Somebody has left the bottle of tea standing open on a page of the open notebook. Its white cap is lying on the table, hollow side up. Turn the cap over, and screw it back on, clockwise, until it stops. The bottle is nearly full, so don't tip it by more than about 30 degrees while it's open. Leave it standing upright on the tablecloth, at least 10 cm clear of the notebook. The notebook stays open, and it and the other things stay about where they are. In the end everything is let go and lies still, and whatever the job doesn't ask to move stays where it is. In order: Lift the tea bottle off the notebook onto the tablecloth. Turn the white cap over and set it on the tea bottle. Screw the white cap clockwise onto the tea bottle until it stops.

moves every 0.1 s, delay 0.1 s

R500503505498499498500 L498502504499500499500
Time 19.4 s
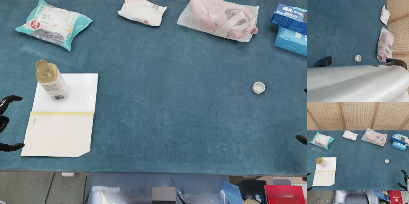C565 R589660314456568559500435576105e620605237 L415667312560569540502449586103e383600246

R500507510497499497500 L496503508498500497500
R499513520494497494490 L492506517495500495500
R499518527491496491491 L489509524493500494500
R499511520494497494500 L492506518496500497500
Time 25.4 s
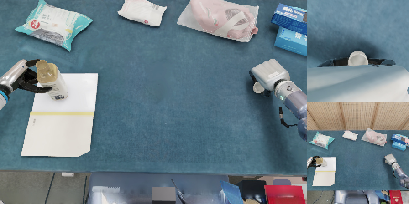C565 R588713361500600500458500591036e602611285 L419692357590542514484500599056e394608280

R500500500500500500469 L500500500500500500460
hold
hold
hold
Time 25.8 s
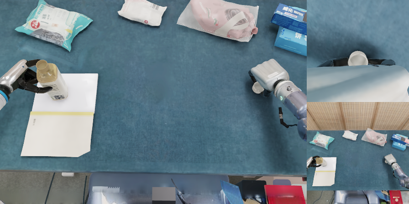C565 R588713361500600500458500591036e602611285 L419692357590542514484500599055e394608280

hold
R500495501 L500498500
R500491500499501502490 L500496500
R497481499498502506490 L505491500
R494474498497502508490 L509486501
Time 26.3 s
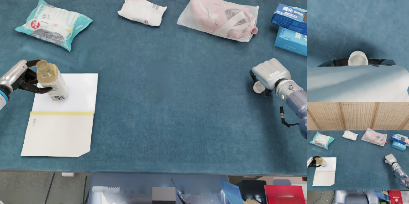C565 R588711360497600498460500591036e603608284 L419692356589543514485501599055e393607280

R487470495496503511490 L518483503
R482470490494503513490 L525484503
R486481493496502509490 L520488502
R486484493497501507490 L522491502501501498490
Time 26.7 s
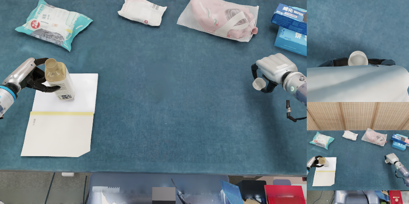C565 R583700357482598493464500593036e607597283 L427688355589543513485501599055e392602280

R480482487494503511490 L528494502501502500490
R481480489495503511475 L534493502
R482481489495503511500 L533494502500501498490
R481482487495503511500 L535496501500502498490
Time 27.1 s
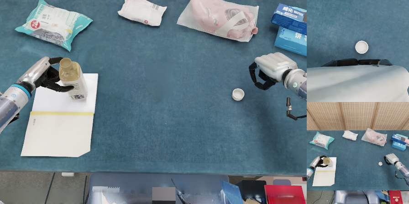C565 R576693353467594487468502595000e609591282 L438686355589544511488501599055e393601281

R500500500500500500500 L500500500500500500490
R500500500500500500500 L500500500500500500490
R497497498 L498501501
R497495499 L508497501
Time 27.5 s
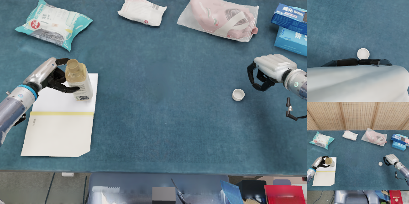C565 R574691351463592485469503595000e609589280 L442687354589545509489502599055e394601282

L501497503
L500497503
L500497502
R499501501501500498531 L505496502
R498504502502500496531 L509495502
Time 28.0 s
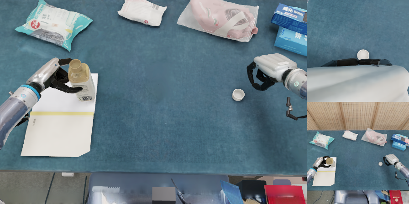C565 R574691351463592485469503595004e609589281 L443687354589544509490502599055e394602283

R495509502503500493540 L521494501
R493514501505499489535 L530494501501501499490
R492513501504499490521 L538494500501502498490
R493512501504500492508 L538495500501502498490
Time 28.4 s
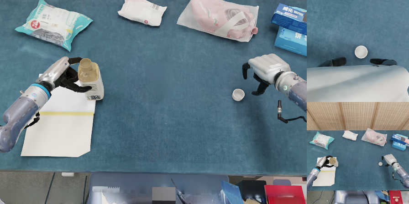C565 R573694352476597490468502595050e605590286 L452686354589545508491501600055e396602285

R495509502504500492505 L534496500500502498490
R495510500503499492500 L534497500500503498490
R495510502504499492500 L536498500501503498490
R495511502504500492500 L538498499501503498490
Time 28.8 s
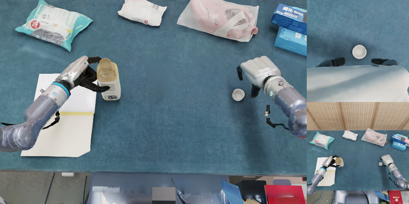C565 R571699353488599495467500594053e599595291 L466685353590544505495500600055e400605290

R496511502503500493500 L538500499500503498490
R497511502503500494500 L538500500500503498490
R499510502502499495500 L532500499
R499511501 L525504500501501499490
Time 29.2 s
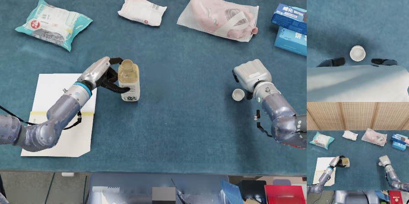C565 R570703354498600499467500594053e595601294 L481685352591542501499500600055e406609294

R500511502 L521507500
R500511500 L519507499
R500507500 L512503500
R501506500 L508504501
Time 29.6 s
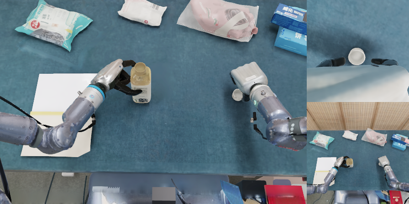C565 R569707354500600500466500594053e593605294 L488688352591542500500500600055e411614296

R500507500 L506506502
R500507499 L507506500
R500506499 L506505500
R501506499 L503505500
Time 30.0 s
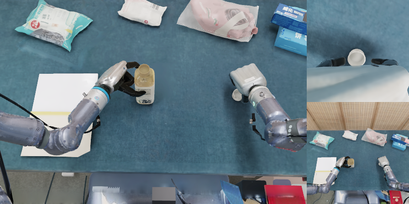C565 R569709354500600500466500594053e593607294 L491690352591542501499500600055e413616296

R500507499 L502504501
R500506500 L501504500
R500505500 L501504499
R501504500 L501504499
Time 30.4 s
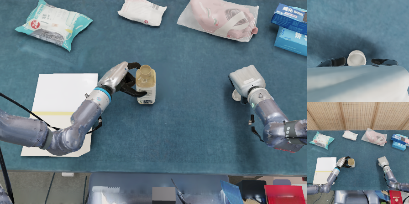C565 R569711354500600500466500594053e592609294 L492692352591542501499499600055e415618296

R500503499500500500460 L500502499
R500502499500500500460
R500501500500500500469
R500500500500500500469
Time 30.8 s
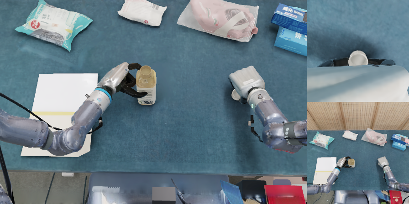C565 R569712354499600500466500594036e592610294 L492692352591542501499499600055e415619296

R500500500500500500469
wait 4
R500496500500500501490 L500502500
R500492500499501502490 L500503500
R498483499498502506490 L500503500500501500540
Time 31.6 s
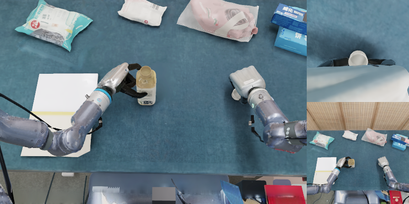C565 R570712354499600499467500594036e593608294 L492693352591542501499499600055e415619296

R494476499497502509490 L500501500500501500540
R489473497495502512490 L500501500500500500533
R484474493494503515490 L499501500499500501510
R478475491493504516490 L499500499499500501505
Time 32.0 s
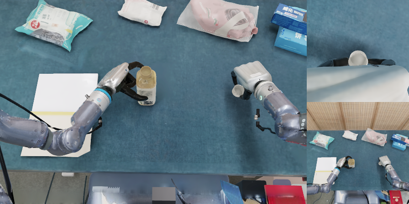C565 R567702353483598494471501596036e597599293 L492693352591541500500499600086e415619296

R475478489492504516490 L500498500
R473478489493504517490 L498498500
R474478488493504518490 L495498500
R475479488493504517490 L488496500500500500506
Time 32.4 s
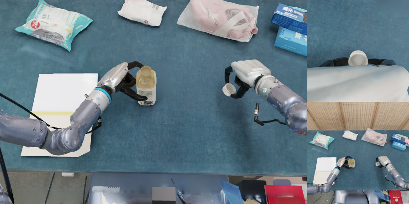C565 R556693348459590486477504597036e601591290 L491692352591542500500499600087e414618296

R474479489493504517490 L481495499500500500506
R473478488493504517490 L476493499500500501506
R475478488493504517490 L476492498501501501505
R474478489493504517490 L479488497504502501500
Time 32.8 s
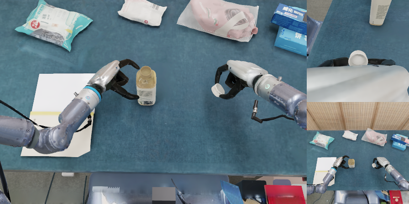C565 R546685344436575481482509598036e605588285 L484689352591541500500499600091e409614294

R475479489493503517490 L482487494506503501500
R474479489493503517490 L486483491509504501496
R474480490493504517490 L488481490512505501500
R472481491493504518490 L491479489513506500495
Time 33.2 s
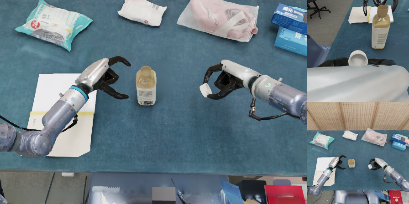C565 R535677339418554479485515598036e609589280 L478682350591541500506488599091e403611290

R471483492493504518490 L491479489514506501500
R472483493493504517490 L491479490514505502494
R472483493493504517490 L491479490514505501500
R472484493493504518490 L491479490514506501494
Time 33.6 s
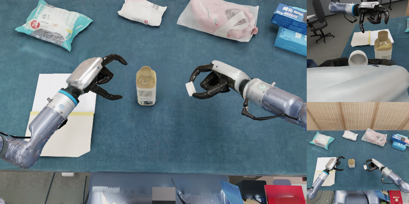C565 R524670337406529481487522597036e611596277 L476673345591541500514468594085e399611286

R471484492493504518490 L490480489513506501500
R472483493493504518490 L491479490513506501494
R472483493493505518490 L491479490514506501500
R472483493493505517490 L494478489514506501494
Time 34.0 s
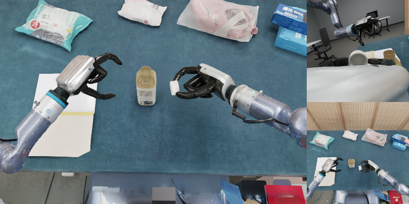C565 R512663334401502486487528595036e611606274 L473663341591541499523451584075e397610283

R471483493493504518490 L497479489514506501500
R471483496494504517490 L504479489514505501495
R473485497494504515490 L507481490512505501500
R481488499496503510490 L507485492508504500500
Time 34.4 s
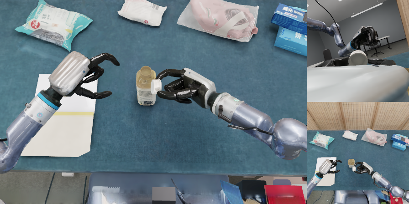C565 R500657331403476493485534593036e608618272 L473654336591542500530435570067e396610282

R484490499497502508490 L506488495506502500500
R486491501498502507490 L506490496505502500500
R487492500498502506490 L506491496505502500500
R490494502499502504490 L505493497504502500500
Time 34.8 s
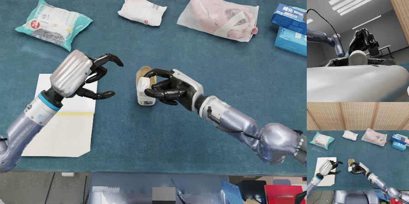C565 R493654331406465497483537591036e604625272 L476650333591542500532429563066e396609282

R491494501499501503490 L504494497503501500500
R493495500499501503490 L503495499
R495496501 L503496499502501500495
R494496500499501503490 L502496499502501500495
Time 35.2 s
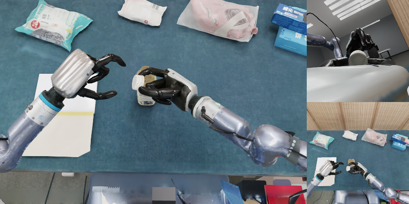C565 R490652331408461499483538591036e602627272 L477648332591542500533427560064e396609283

R494496501499501503490 L503496499502501500500
R494496501 L503496499502501500500
R497497502 L502497500
R499498501
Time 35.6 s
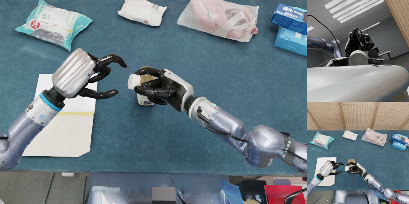C565 R488651331409458501483538591036e600629273 L478646331591541500534426557061e396609283

hold
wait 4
L505502500
L511505500
L509504499
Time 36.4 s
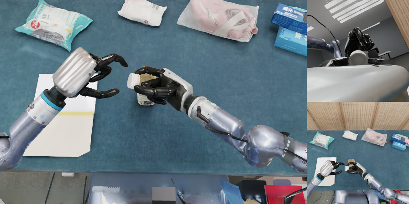C565 R488651331409458501483538591036e600629273 L479646332591542500534425557060e397609283

L508503499
L508504500
L509504499
L508504500
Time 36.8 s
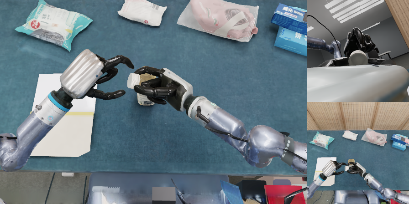C565 R487651331409458501483538591036e600629273 L482648332591542500534425557060e398612284

L507504500
L507504500
L507504500
L505503500
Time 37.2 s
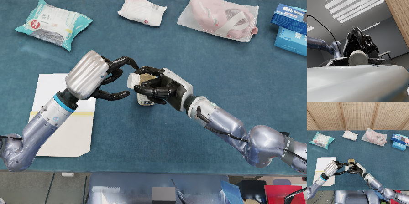C565 R487651331409458501483538591036e600629273 L485649332591541500534425557060e399613285

L502502500499501501460
L501502500499500501460
L500501500500500500468
L500501499500500500468
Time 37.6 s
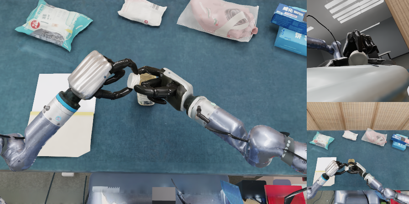C565 R488651331409458501483538591036e600629273 L486649332591542500535426557037e399613285

L500501499500500500468
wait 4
R500500500500500501533
R500500500500500501533
R500499500500500500523
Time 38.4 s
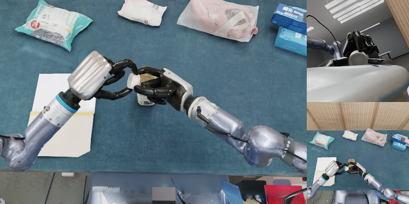C565 R487651331409458500483538591045e600629273 L486649331591542499535426557037e399613285

R501500502500500500507
hold
hold
hold
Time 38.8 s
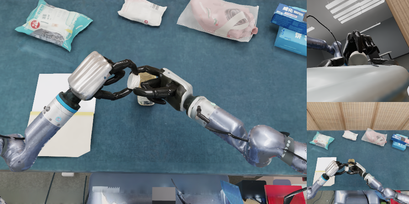C565 R487651331409458500482538591057e600629273 L486649331591542499535426557037e399613285

R505502500500501500507 L498499501
R509504500500501500507 L496498501
R516509501500500498515 L494497502501500502490
R522513503502499496514 L492497503501501504490
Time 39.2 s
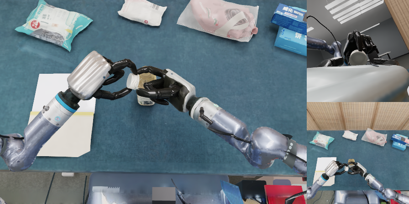C565 R490652331409458501483538591062e602629270 L485649332591542499535426557037e399612285

R527517508505500491517 L496498505502504508490
R525519509506500488513 L499499508503505512490
R523520510508500485516 L503500511504506515490
R521521510509500483513 L505502512505507516490
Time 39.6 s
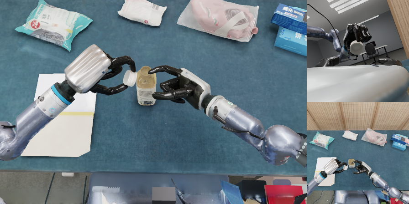C565 R500658334404470498488533594080e606626268 L484649334584554496547429553037e399604288

R519520512509500483514 L506502513505508517490
R518521513508500483511 L505502513505508517490
R516523515509500483509 L505502513505507517490
R514524517509500483506 L505502512505507517490
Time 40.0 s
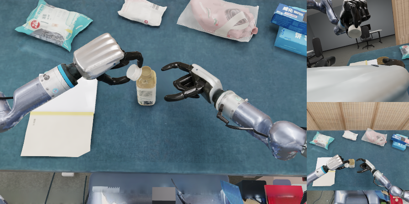C565 R508667339400495496495523597094e607620272 L486651339569572492568440542037e402592294

R511526519509500482505 L506502512505507517490
R510527521508500483500 L506501513505507517490
R507527520508500484500 L506502512505508518490
R504526518508500485500 L505501513505507517490
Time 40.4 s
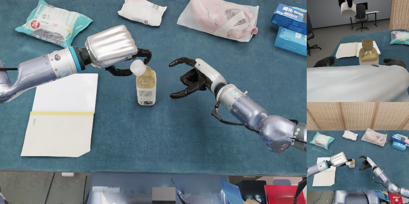C565 R512677347402521497500511599096e603618279 L489652344549587491584456531037e407581298

R501517510505500490500 L503500509503504510490
R498515506503500492500 L503500508503504510490
R495516505503500492500 L503502508504505512490
R493515504503500494500 L504499509504505510490
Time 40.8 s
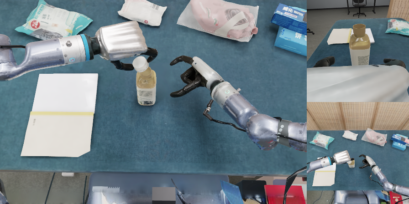C565 R513684351407536500501504600097e598619284 L490653347532594492593470523037e413573300

R494511502502500496500 L504501509503505511490
R495508500502500496500 L504501510504505512490
R495506500501500497500 L504500509504505511490
R497504499 L503500508503504509490
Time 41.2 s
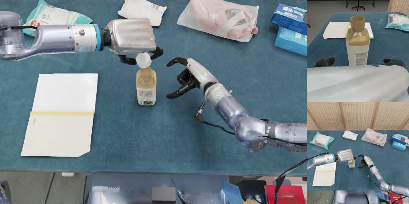C565 R510688352409541501501501600097e594622286 L492654350517598495597484516037e420568302

L503500507503504509490
L503500507503504509490
L502499505503503506490
L502499504502502504490
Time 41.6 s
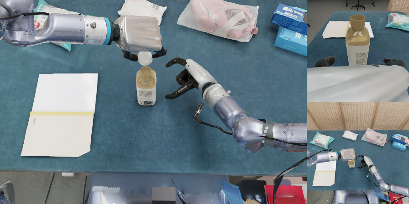C565 R510689352409542501501501600097e593622287 L493655353505600498599496511037e426565302

L502500504502502505490
L502499503502502503490
hold
hold
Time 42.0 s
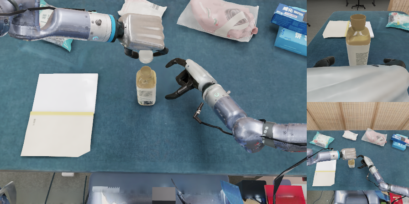C565 R510689352409542501501501600097e593622287 L493655354500600500600500509037e428563303

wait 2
R496501500 L501501500500497500490
R492503500 L501501500500494500490
R484505501501499500496 L500502499499488500490
R479506501 L498503500500483500490
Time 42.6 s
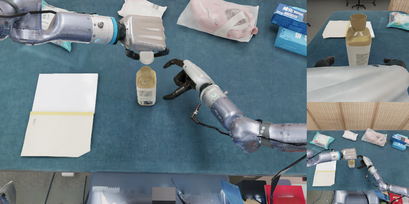C565 R507690352409542501501501600097e591623288 L494656354500600500599500514037e427563302

R477505501501500500493 L498504498499481499490
R479504502500501500494 L499503497497481498490
R489502502 L499503496496486498490
R492500502 L500504495496485498490
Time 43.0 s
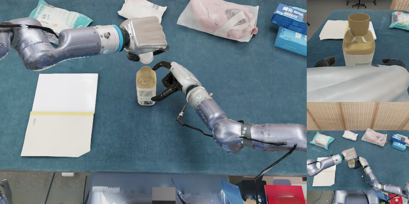C565 R499693352410543500500500600093e584627290 L493657354499600502593500536037e422564300

R491500503 L500503498499482499490
R490500501 L502502498498480498490
R494500501 L502504498499480499490
R498499502501500500460 L502504497500481500490
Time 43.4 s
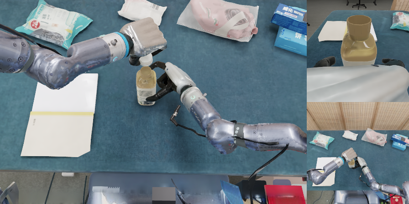C565 R495693352410543500500500600093e581628290 L493658354500600500581500559037e434559302

R499498501501500501460 L502505497499481500490
R500498501500500501460 L501505497499481500490
R500499501500500500460 L501505497500482500490
R500499501500500500460 L501505497500482501490
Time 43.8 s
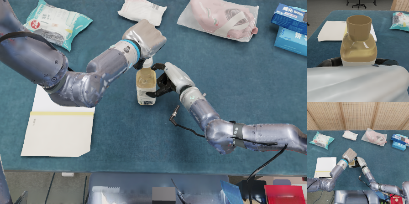C565 R495693352409542500500500600056e580628290 L493660353501600500561500579037e450558303

R500498501500500500460 L502505497500482501490
L503504498500482500490
L502505498500481500490
R500500501 L502505498500482500490
